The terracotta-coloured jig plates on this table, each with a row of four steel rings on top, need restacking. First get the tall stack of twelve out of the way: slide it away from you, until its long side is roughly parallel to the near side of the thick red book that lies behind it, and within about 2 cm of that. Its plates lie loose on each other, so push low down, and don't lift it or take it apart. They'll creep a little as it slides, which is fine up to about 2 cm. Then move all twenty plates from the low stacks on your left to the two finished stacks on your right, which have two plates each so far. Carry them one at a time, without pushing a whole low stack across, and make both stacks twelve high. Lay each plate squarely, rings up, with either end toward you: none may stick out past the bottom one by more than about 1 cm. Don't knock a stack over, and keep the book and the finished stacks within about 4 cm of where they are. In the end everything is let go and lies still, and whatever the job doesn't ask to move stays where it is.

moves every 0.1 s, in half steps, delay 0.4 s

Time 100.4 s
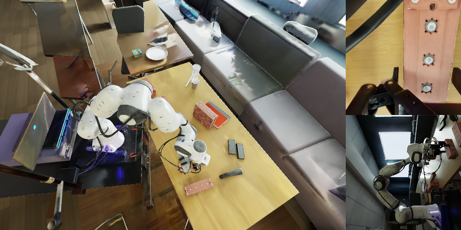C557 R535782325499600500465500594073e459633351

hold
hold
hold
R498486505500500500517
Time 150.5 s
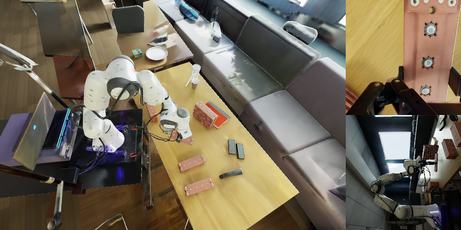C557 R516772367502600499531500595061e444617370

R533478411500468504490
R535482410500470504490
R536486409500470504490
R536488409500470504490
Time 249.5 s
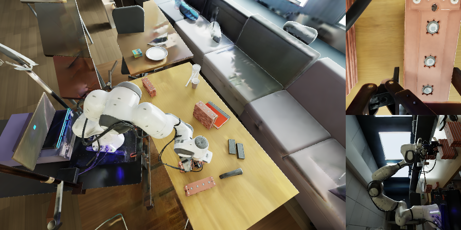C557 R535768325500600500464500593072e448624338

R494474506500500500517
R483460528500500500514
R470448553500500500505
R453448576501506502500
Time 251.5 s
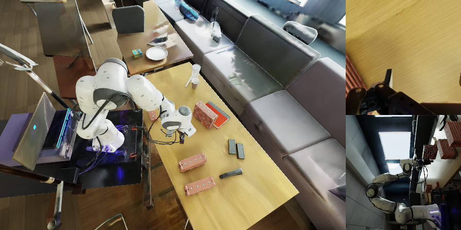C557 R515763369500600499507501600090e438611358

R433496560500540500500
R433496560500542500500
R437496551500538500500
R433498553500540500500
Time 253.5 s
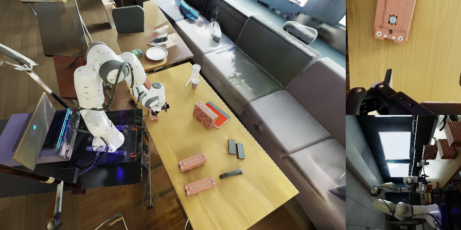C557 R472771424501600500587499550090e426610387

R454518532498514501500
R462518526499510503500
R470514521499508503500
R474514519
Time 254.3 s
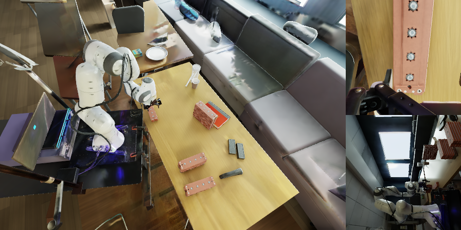C557 R456776439500600500593500536090e422613398

R483510510
R482512508
R483510507
R486508503
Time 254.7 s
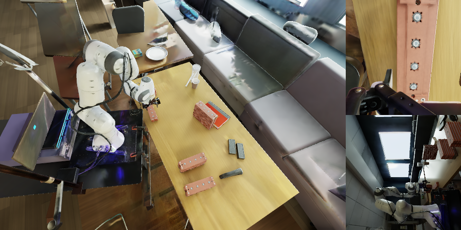C557 R454778441500600500593500536090e421614401

R491506500
R495504498
R494502497
R494502497
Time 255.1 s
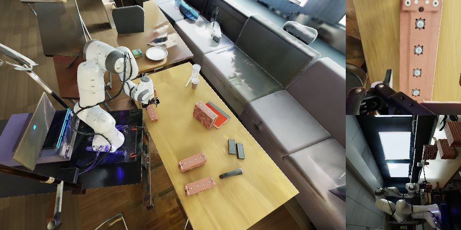C557 R452779443500600500593500536090e421615402

R494500497
R494500497
R494500497
R495500496
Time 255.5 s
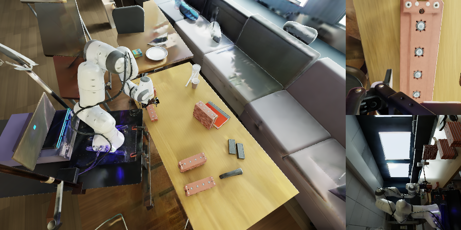C557 R452779443500600500594500535090e421615403

R497500495
R498500497
R500498496
R498498497
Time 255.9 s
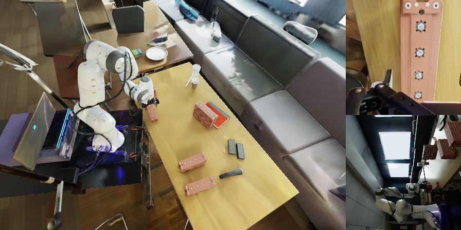C557 R452779443500600500594500534090e421615403

R498498497
hold
hold
hold
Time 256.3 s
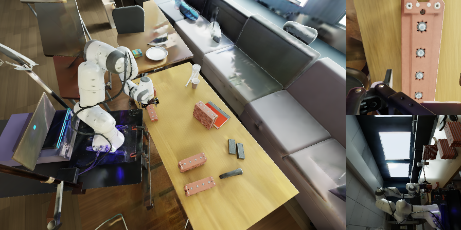C557 R451779443500600500594500534090e421615403

hold
R501516497
R501534497
R501556497
R502572499502498499500
R505568504
R508558507
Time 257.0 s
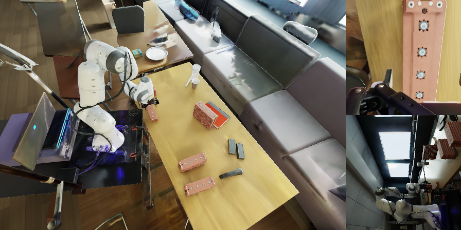C557 R451780442499600499594501535090e421616404

R507542508
R499536503
R497534502
R497534502
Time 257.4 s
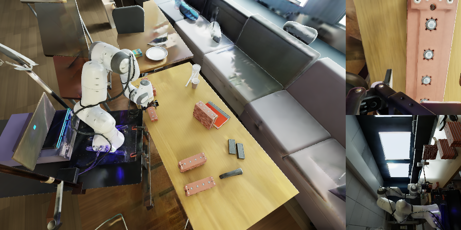C557 R451786442500600500593500535090e424619407

R497534502
R497534502
R497534502498500501460
R497534502498500501460
R497534502498502501460e513528523
R500500500500500500500
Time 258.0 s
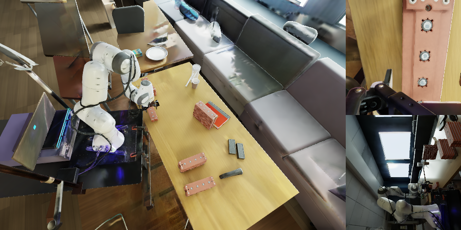C557 R452786442500600500593500536090e424620408

R500500500500500500510
R503494505502500499520
R503494505502500499524
R503494505502500499515
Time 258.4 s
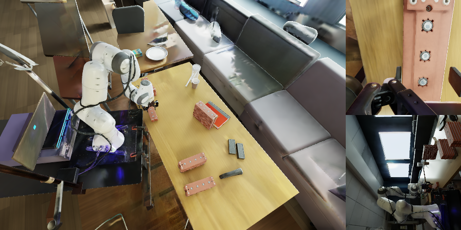C557 R451787441500600500593500536057e424620407

R503494505502500499506
R502494503502500499485
R502496503502500499485
R501496502502502499460
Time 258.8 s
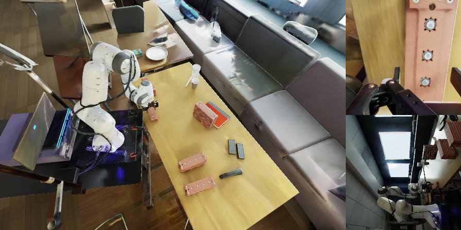C557 R451787442500600500593500536077e424620408

R503498501500502500460
R502498499500502500460
R502500499500502500460
R499500498500502500460
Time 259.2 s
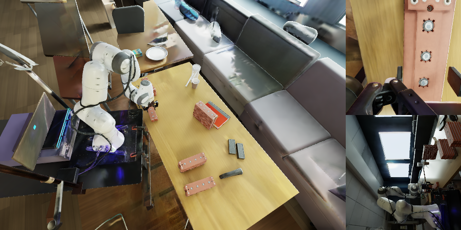C557 R451786442500600500593500536061e424620407

R499500498500500500467
R499500498500500500476
R499500498500500500486
hold
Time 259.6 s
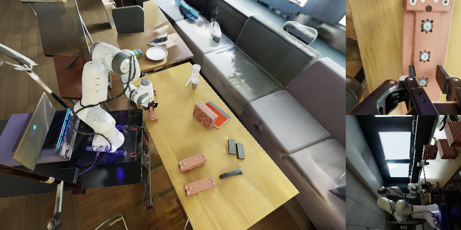C557 R451786442500600501593500536025e424620407

hold
hold
hold
hold
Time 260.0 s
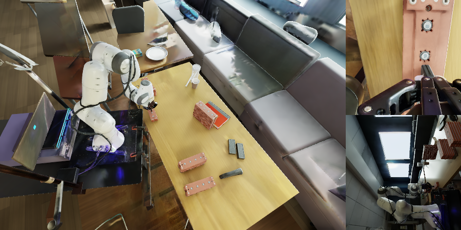C557 R451786442500600500593500536000e424619407

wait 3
R500484500
R500468500
R514448488
R527432474
R543432453
R556436439497494502500
R563446428497486502500
R565454423495482503500
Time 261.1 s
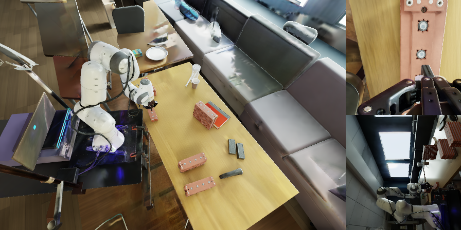C557 R453781442501600502594498535000e423616403

R563462424495480503500
R561466425495476503500
R559470426495474503500
R558472427497474502500
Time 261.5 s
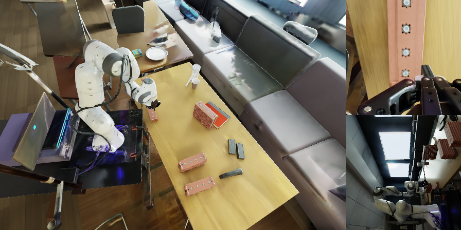C557 R462773434501600503593498537000e423611394

R557474425497472502500
R557474425497470502500
R554476424496470505500
R555478426496470505500
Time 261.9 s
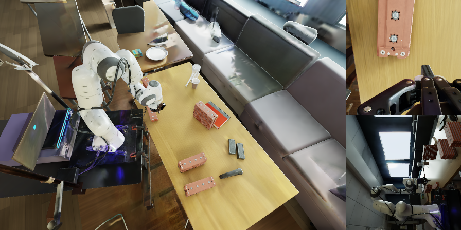C557 R471769425502600502590498544000e424608386

R556478428496468505500
R559480428497466504500
R560480430497466504500
R560482428497466504500
